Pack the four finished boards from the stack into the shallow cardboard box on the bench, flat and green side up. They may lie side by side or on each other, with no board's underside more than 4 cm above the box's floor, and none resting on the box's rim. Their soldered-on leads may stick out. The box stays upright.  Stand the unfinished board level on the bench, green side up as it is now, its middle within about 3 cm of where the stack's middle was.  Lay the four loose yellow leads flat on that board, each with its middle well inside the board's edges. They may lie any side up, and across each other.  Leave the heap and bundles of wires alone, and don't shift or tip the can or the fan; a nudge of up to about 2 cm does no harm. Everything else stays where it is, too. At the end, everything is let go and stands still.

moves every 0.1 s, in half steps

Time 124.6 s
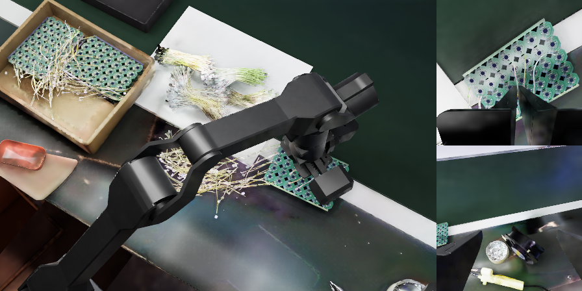C566 R582678266554564555573498432086 L539737339508600504549499413001

L504518504
L504518502
L502512502
L500504502500500500511
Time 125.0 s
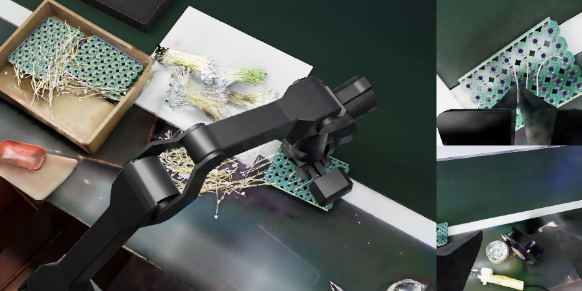C566 R582678266554564555573498432086 L539740340508600504549499413001

L500502500500500500511
L500500500500500500509
hold
hold
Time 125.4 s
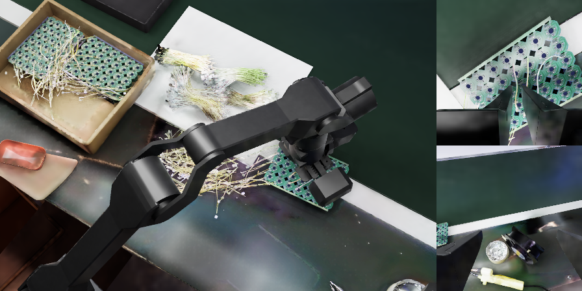C566 R582678266554564555573498432086 L539740340508600504549499413010

hold
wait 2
L500494498
L498484498
L498476500
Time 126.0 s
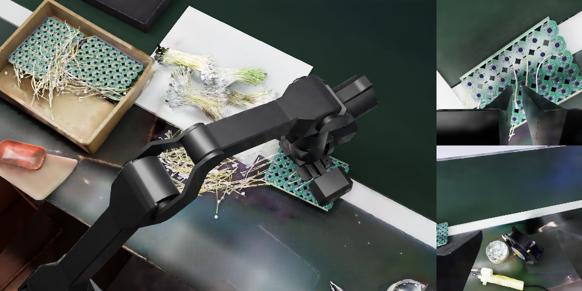C566 R582678266554564555573498432086 L539738340508600503549499413010

L498474500
L496472500500498500510
L496470498500498500510
L498480500
